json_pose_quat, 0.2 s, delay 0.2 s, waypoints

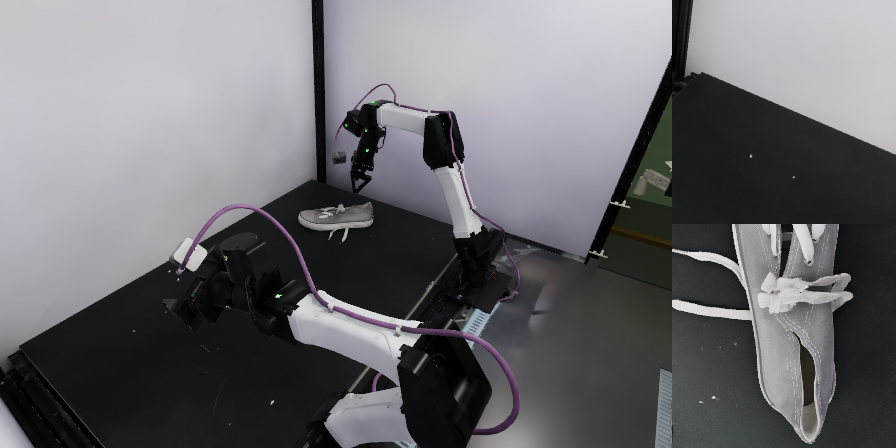R 439 -366 159, 20 15 -97, 56 -83 -1, 87. L 336 325 272, 96 15 -23, 21 -92 32, 87. Camera -208 594 740, 51 -67 -54, -80 -60 -1
{"right": {"position": [0.439, -0.366, 0.159], "rotation": [0.040, -0.948, -0.292, -0.119], "gripper": 0.087}, "left": {"position": [0.336, 0.325, 0.272], "rotation": [0.058, 0.760, 0.189, 0.619], "gripper": 0.087}}

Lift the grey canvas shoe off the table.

{"right": {"position": [0.439, -0.366, 0.129], "rotation": [0.025, -0.955, -0.287, -0.074]}}
